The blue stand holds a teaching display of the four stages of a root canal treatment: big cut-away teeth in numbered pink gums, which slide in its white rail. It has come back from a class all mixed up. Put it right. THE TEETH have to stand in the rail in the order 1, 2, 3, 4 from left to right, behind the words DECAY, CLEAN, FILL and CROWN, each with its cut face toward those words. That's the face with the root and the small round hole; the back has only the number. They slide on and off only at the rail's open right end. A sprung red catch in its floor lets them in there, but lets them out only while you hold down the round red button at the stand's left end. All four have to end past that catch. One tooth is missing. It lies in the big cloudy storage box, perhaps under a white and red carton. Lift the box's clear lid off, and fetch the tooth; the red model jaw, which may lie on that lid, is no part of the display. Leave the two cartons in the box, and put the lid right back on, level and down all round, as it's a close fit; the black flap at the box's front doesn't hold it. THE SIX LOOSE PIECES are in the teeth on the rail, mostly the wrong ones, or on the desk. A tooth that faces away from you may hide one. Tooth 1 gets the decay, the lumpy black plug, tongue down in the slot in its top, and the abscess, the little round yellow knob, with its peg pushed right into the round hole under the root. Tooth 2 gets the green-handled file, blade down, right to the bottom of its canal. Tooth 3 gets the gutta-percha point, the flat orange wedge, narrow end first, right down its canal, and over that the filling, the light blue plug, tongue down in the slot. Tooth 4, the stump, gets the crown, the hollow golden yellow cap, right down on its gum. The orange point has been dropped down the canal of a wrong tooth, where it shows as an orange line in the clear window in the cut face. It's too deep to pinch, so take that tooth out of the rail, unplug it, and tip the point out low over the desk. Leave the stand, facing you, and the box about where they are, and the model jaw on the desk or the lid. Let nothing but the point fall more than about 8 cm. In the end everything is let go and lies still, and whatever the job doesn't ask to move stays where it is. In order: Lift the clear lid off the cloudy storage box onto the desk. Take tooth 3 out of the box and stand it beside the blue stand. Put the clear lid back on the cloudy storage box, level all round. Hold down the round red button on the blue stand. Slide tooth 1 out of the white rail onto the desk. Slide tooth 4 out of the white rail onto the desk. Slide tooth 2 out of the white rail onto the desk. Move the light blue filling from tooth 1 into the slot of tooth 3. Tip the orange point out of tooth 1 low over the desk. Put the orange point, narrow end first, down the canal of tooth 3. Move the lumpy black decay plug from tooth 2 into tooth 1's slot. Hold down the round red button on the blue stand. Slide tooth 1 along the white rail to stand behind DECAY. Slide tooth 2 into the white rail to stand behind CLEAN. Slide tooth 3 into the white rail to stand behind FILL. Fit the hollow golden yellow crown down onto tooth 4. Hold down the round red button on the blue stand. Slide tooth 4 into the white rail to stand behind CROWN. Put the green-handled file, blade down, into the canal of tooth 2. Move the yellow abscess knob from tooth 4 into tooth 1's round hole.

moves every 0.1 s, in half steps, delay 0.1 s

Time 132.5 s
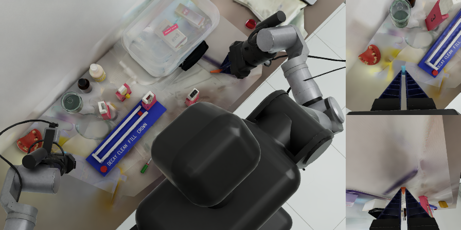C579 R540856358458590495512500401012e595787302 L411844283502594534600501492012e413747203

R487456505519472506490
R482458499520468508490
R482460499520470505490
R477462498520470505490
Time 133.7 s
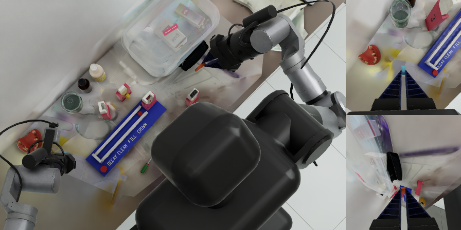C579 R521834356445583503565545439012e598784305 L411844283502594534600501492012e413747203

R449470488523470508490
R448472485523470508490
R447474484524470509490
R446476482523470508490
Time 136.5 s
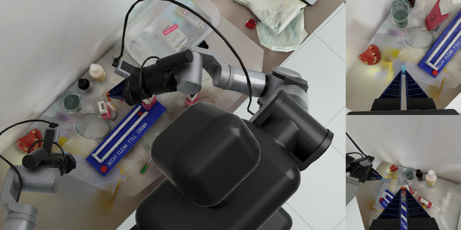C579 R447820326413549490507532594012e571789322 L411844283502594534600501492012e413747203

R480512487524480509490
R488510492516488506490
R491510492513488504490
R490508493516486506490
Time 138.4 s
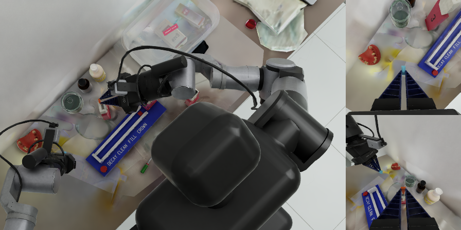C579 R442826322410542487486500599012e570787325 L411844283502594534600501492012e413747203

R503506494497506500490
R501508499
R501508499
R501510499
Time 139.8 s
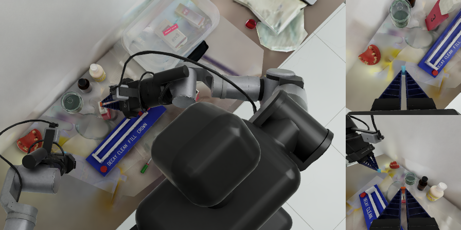C579 R442831322410542489488501599012e570790320 L411844283502594534600501492012e413747203

R500512500
R500510500
R500510500
R500510500
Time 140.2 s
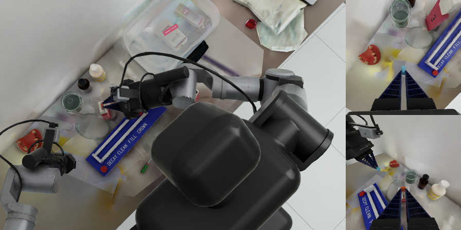C579 R442834322410542489488501599012e570790320 L411844283502594534600501492012e413747203

R499510501
R499506501500500500514
R500500500500500500511
R500498500500500500508
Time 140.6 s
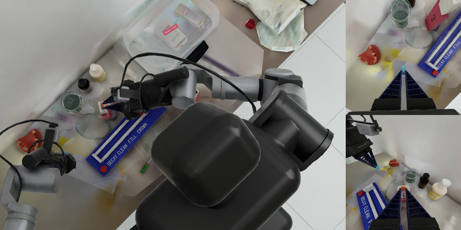C579 R442835322410542489488501599021e570790321 L411844283502594534600501492012e413747203

hold
hold
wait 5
R503478506503498497500 L519470523500494500490
R506456508504496493500 L539440547500488500490
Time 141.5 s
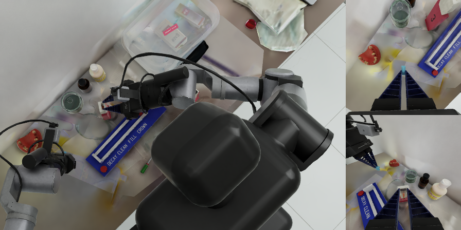C579 R443834322411543488488501599021e570789322 L412842283501595533600500495012e413747205

R519460518508492488500 L549440565503492500490
R533478523511490483500 L546464559501492501490
R539488525511490483500 L543474554500492500490
R546486521509488484505 L545478555500494500490
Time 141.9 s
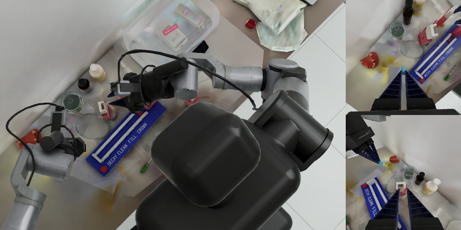C579 R451829326418556485480497598022e573783329 L423833297499594533600500503011e413748214

R560490520511486483505 L540482557501492501490
R562490519512486484500 L542486555501492501490e513526553
R563492517511488485500 L542490552500492500490e518528555
R566492515508486486500 L543490556501490499490
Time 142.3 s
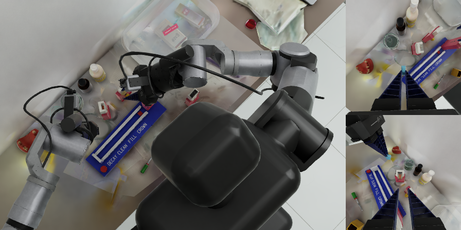C579 R462827330426565483472493596026e578776336 L431831307497594533600500509012e415752225

R568494514508486486500 L540490557501490501490
R570496513508488486500 L539494552501492501490
R573498510508488486500 L540498551500492500490
R571498509507486487500 L536498550499490501490
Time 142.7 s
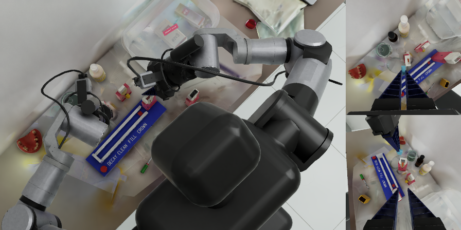C579 R477826332435573480462491592026e586767340 L440829318495594534599500516012e419755236

R571498509505486486506 L522498532
R573498510506486484506 L506500511
R571498509508486486500 L497502503
R571500506508484486500
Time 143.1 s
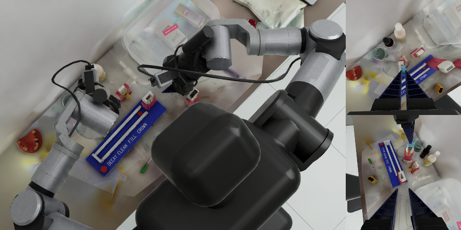C579 R493826334447582477450491586031e593756343 L443829322494594533598500518012e422756242

R574500503506482484500
R568498503506484484500
R560498503506484484500
R551500501505484486500
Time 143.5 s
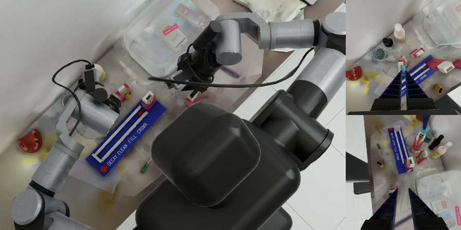C579 R505825335458587475440494580031e597749344 L443829322494594533598500518012e422756242

R543500501504486487500
R533498500504490490500
R516498501501494496500
R514498499501492496500
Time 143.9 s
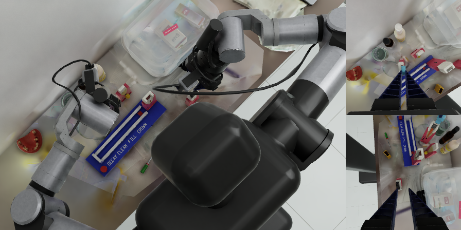C579 R512825335466591474433496575031e597745344 L443829322493594533598501518012e422756242

R518500501504492493500
R516498501504492493500
R513498498503494494500
R511498500501494496500
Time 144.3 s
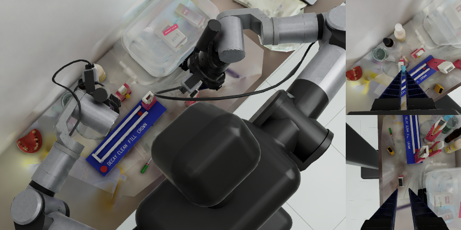C579 R516825335472593475429498571031e597744345 L443829322493594533598501518012e422756242

R511500500501494496500
R511500500501494496500
R508500500501496496500
R506500500
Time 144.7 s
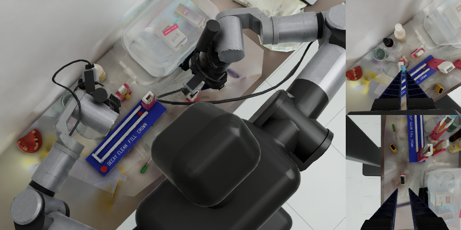C579 R518825335476594475427500568031e597744345 L443829322493594533598501518012e422756242

R504500498501498499500
hold
hold
hold
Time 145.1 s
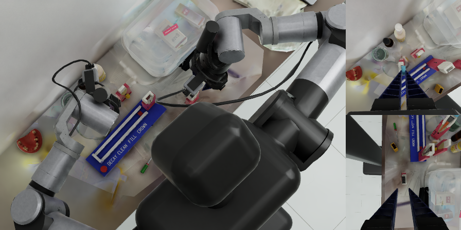C579 R518825334476594475426499568031e596744346 L443829322493594533598501518012e422756242

hold
L496504496501494499490
L491510495501488499490
L493512493500488500490
L498510496
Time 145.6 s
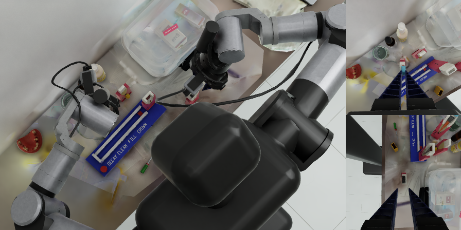C579 R518825334476594475426500568031e596744346 L441830322491594534597500525012e422757241

L503512497
L501510499
L501510499
L501510499
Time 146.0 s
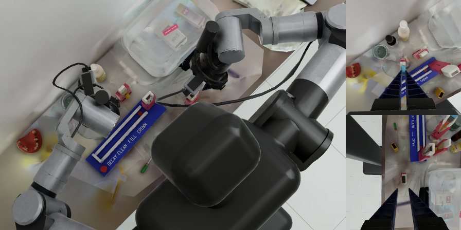C579 R518825334477594475426500568031e596743346 L441832322491594533597501525012e422757241

L501510499
L500504500
hold
hold
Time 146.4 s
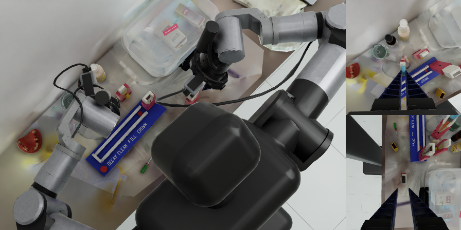C579 R518825334477594475426500568031e596743346 L441833321491594533597501525012e422758241

hold
L501506499
L501512499
L500514500
L500508500499500499514
L500502500500500500511
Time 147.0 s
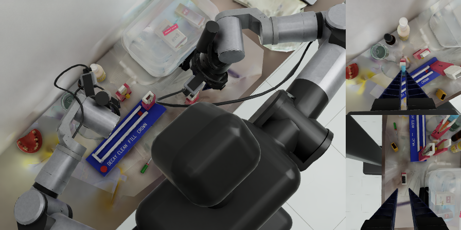C579 R518825334477594475426500568031e596743346 L441835321491594533597500525013e423759241

L501500499501500499508
hold
hold
hold
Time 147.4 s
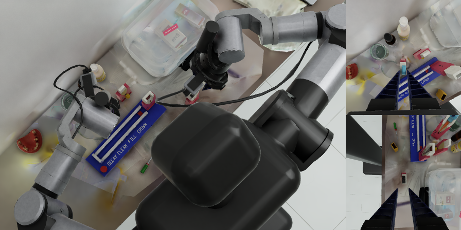C579 R518825334477594475426500568031e596745346 L441835321491594533597500525022e422758241

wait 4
R491520495499502499500 L504474501501504499500
R485542489499504499500 L507448501504508496500
R485548484 L507444490515518495494
R488544486 L510456471522526494494
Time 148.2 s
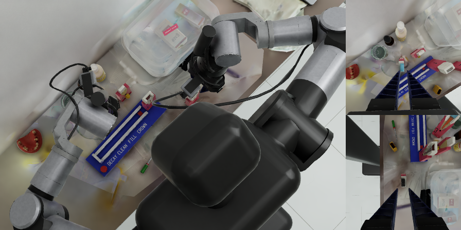C579 R516832333477594475427500569031e594749345 L443827321497592539598496518019e419756235

R491526492499502501492 L509478443520524496491
R494512495499502501492 L505486433520520502494
R497508497500502500495 L503494438517518502500
R498506496500500500475 L503502438514516505500
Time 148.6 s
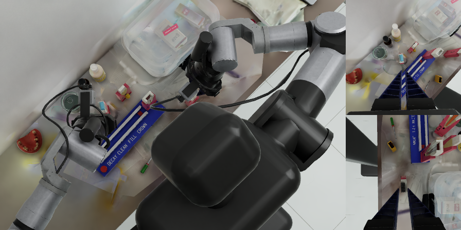C579 R515835332476594476428500569024e593753344 L444823309505586552600494501011e415753216

R500502497500500500475 L496512434513514509500e504498411
R501502499499500501489 L499518428510514510500e509496408
R500502497499500501489 L501510455506506505500
R501502499499500499489 L500516459506508508489
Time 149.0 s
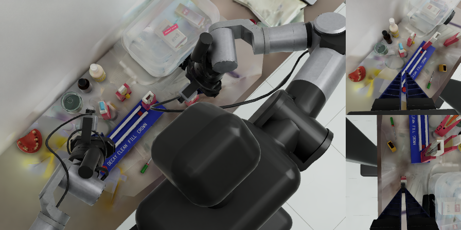C579 R515835332476594476428500569011e593753344 L442826296503581559600502492006e416751197

L497526448510512512489
L496538428506512514500
L503524456502508507500
L501530463502508507500
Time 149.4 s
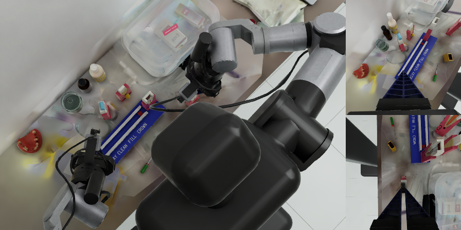C579 R515835332476594475428500569011e593753344 L442831287501579562598510485000e418750188

L498542458506512514500
L498554443503510514500
L500536462502506510500
Re499490504 L500534473500506508500
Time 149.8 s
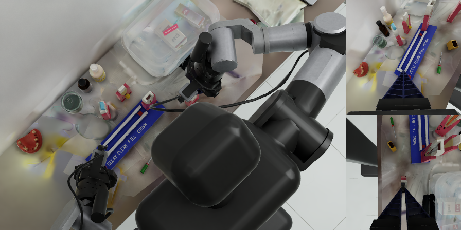C579 R515835332476594475428500569011e593753345 L441839278499576565595521478000e422752181

Re499490504 L501534482502508510500
L501534482500506508500
L501528484500504506500
L501522487502504504500
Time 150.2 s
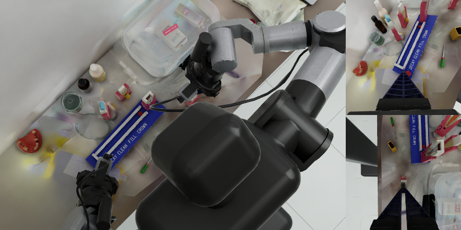C579 R515835332476594475427500569011e593752345 L441844276497575566593526474000e424754178

L501518490502504504500
L501516493
L498512496500502503500
L498510496
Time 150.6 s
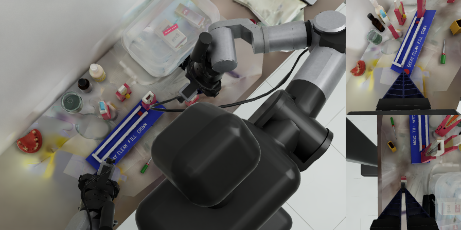C579 R515835332476594475427500569011e593752345 L442847274497575567592528472000e426756177

L500510494500502503500
L501512496502502504500
L500510497
L500506497
